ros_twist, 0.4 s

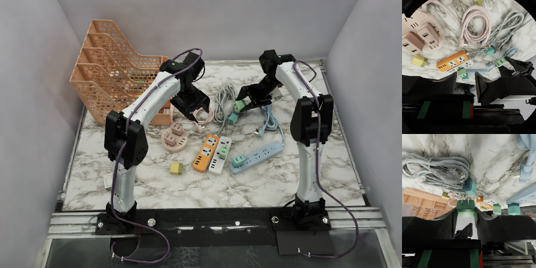R 433 -130 104, 0 40 -92, -91 -37 -17, 41. L 354 41 160, 16 -20 -97, 65 -72 25, 50. Camera -180 46 948, 50 -1 -87, -2 -100 0

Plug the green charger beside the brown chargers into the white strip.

right_twist: {linear: {x: 0.014, y: 0.020, z: 0.084}, angular: {x: 0.49, y: 0.14, z: -0.25}}
right_gripper: {position: 0.000}
left_twist: {linear: {x: 0.057, y: -0.140, z: 0.116}, angular: {x: -0.55, y: -0.66, z: -0.75}}
left_gripper: {position: 0.050}
